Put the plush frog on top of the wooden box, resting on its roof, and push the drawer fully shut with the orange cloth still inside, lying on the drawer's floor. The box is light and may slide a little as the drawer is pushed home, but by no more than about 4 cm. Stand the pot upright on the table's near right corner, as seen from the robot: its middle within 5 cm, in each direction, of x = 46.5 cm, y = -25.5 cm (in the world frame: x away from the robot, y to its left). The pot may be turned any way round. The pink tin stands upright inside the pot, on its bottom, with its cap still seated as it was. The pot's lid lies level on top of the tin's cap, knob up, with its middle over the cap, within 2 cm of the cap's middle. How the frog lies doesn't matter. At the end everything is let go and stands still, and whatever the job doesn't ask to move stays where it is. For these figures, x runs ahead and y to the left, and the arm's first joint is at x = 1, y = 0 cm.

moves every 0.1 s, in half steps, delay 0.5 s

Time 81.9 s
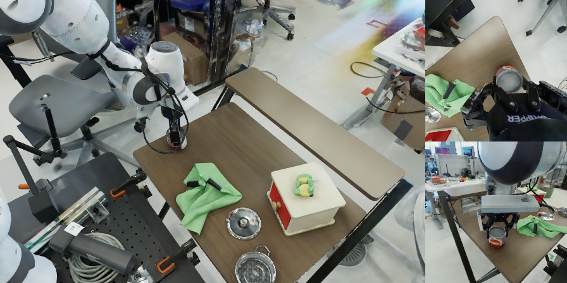C549 R470695425500600501490499599065e415548361

R521476418495494504490
R530478408494494502490
R526482425
R530482425
R532484424
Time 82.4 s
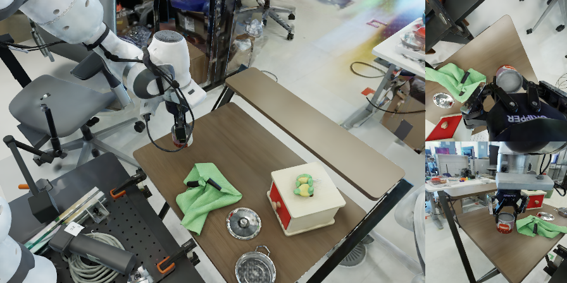C549 R476683416501600502489499599065e415540353

R537486416500494500490
R532488431
R535490427
R537490427
R543492418499494498490
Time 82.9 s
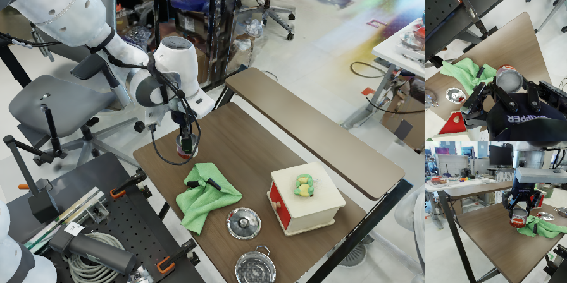C549 R481681402500600500487500599065e417536347

R535492434
R537492431
R538492429
R543492418499494498490
R535492434
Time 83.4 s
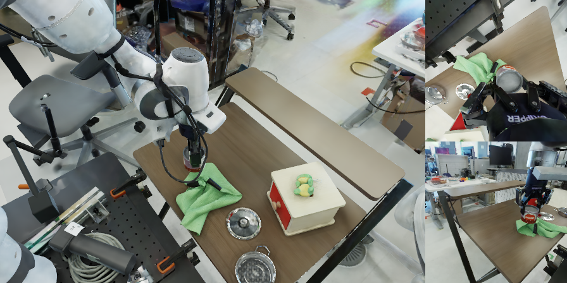C549 R487680389500600500486500599065e420533342

R538492431
R540490430500494500490
R545492420500494500490
R537492433
R537492431501496497490
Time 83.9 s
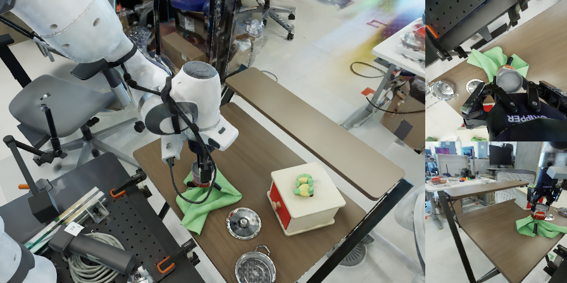C549 R494680375500600499484500599065e423532337

R538492431501494497490
R542492423
R536492436
R539492432
R541494432500496500490
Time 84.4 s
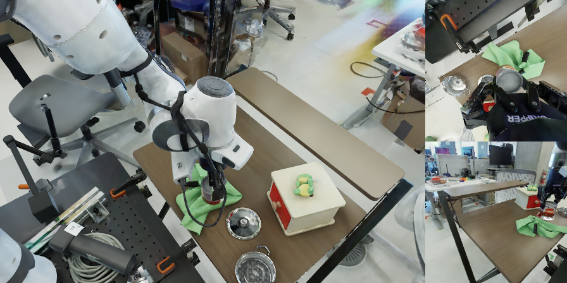C549 R501680362499600499482500598065e426531333

R545494424
R539494439
R542496436502496499490
R546496434
R554496425
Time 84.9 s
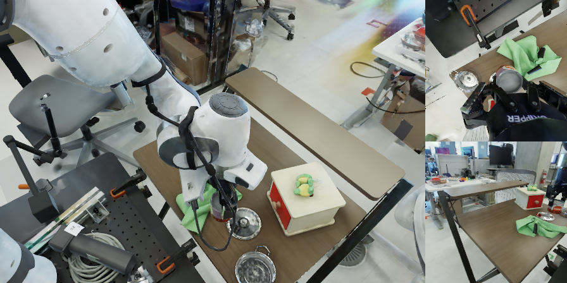C549 R507680348500600499480501598065e430531329

R548498440
R548502440500496500490
R547506442
R546510445
R545512447
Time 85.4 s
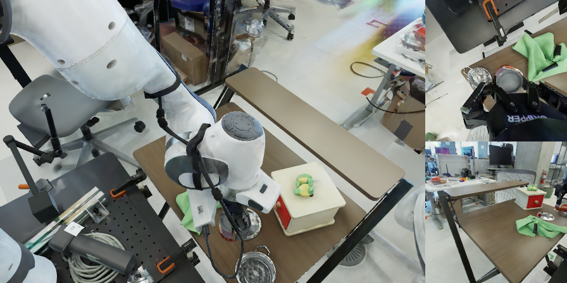C549 R513680335500600500478500598065e433531326

R537512461
R532516471499498504490
R527518480499498504490
R524520485500498506490
R522520485
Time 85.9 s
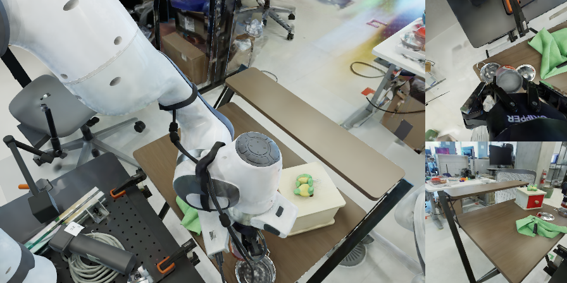C549 R520679323502600500476500597065e436532322

R523518487
R523518487
R523516487
R520516491
R517512494
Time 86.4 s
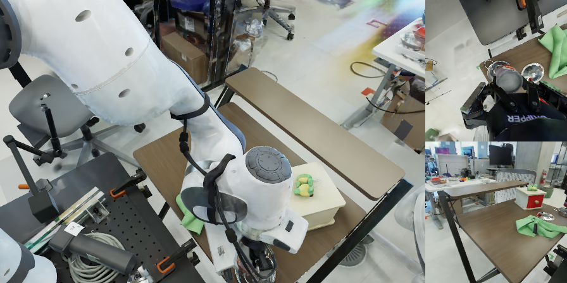C549 R523680317502600500476501597065e439534321

R515510499
R513508502
R514506503
R514506503
R513506502
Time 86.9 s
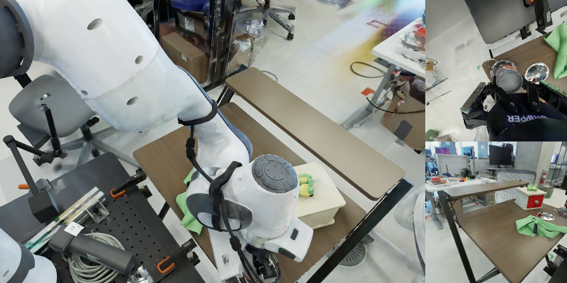C549 R524682314501600499476501597065e441535321

R508506499
R504504499
hold
hold
hold
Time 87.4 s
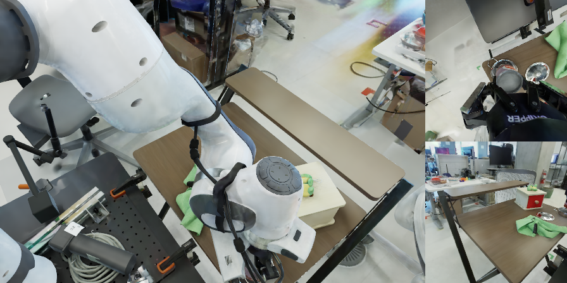C549 R525683314500600500475500597065e442536321

hold
hold
hold
hold
hold
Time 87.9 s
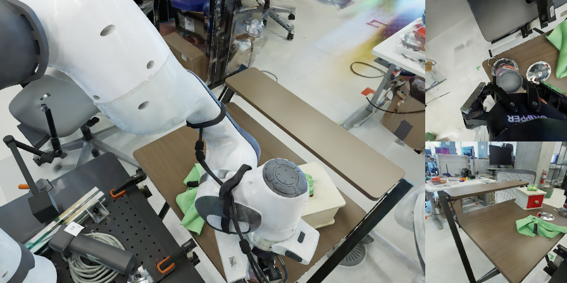C549 R526684314499600500475500597065e444537322

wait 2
R498518501
R498534501
R498544501
R501550497
R507548495
R512544493498498494490
R515538495498498494490
R517534494498498494490
R517530494498500494490
R517530494
R515530495
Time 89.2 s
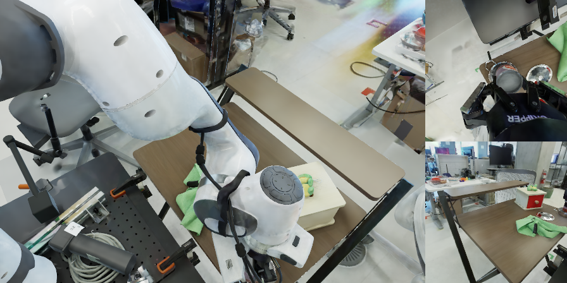C549 R524689315497600501475498597065e446539322

R515526495
R515520495
R515516495
R515512495
R515512495
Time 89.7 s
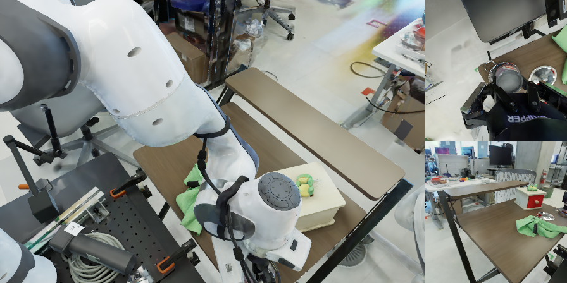C549 R524693314498600501475498597065e449542323

R511510494
R507508495
R504504499
hold
hold
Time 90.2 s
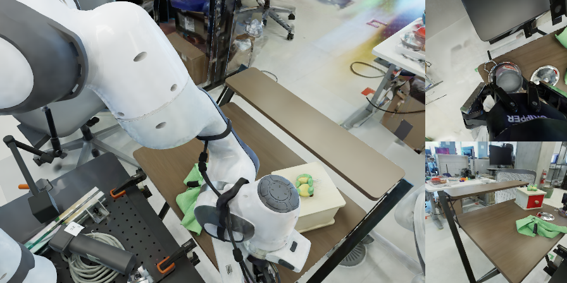C549 R525695314499600501475499597065e450543323

hold
hold
hold
hold
R498498501500500500523
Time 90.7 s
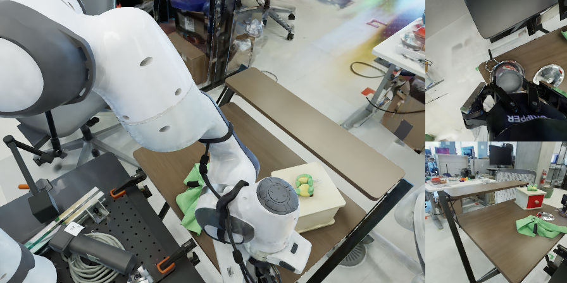C549 R526696314500600500475500597065e451544323

R498496501500500500523
R498496501500500500523
R498496501500500500516
R498458501500500500506
R498420501
R493410526
R480416556
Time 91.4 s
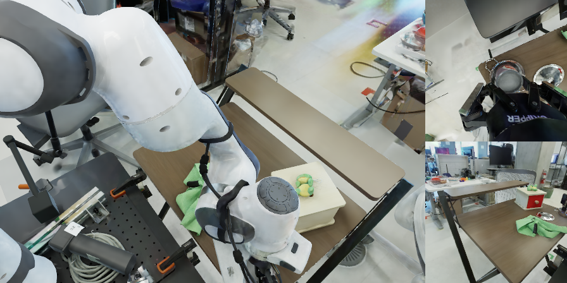C549 R526696314500600500475500597076e451544323

R466434576
R460462589498502507500
R460482589496502508500
R461494587496502506500
R470498562496502506500
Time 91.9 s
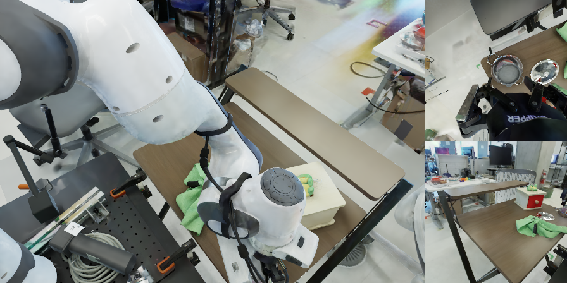C549 R529688315503600500474500597087e448541323

R473506561496502506500
R476512558496504506500
R478516557496504506500
R483520553496502506500
R490518542493502505500
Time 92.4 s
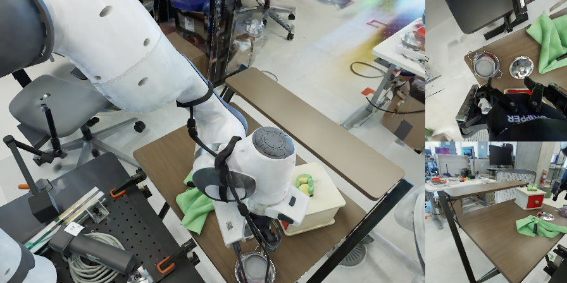C549 R526682333502600502473499596087e441537327

R495526527493502505500
R497530516495504504500
R499532509495504504500
R500530506494504502500
R503530508
